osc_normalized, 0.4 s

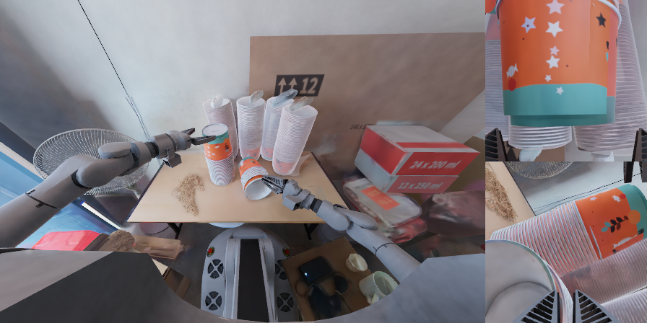R 352 -79 175, 65 76 -8, 32 -18 93, 13. L 462 223 373, 85 -47 -24, 50 87 3, 119. Base. Camera -110 22 708, 74 2 -67, 1 -100 -1

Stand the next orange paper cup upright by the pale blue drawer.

[-0.013, -0.004, -0.005, -0.005, 0.000, -0.005, 0.75, -0.206, 0.089, 0.049, 0.002, 0.007, -0.009, -1.00, 0.000, 0.000, 0.000]
